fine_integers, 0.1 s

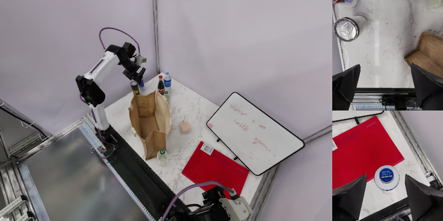R 165 -381 236, 81 -36 -47, -41 -91 0, 63. L 369 402 250, 42 0 -91, 6 -100 3, 85. Camera -2 -240 858, 43 41 -80, 69 -72 0
16524,-38106,23643,24649,-5341,14860,6288,36900,40243,24984,30517,998,6720,8460

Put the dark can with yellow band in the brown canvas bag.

16727,-38585,24459,24120,-5427,15206,6228,39520,46287,21904,30981,3030,6168,8460
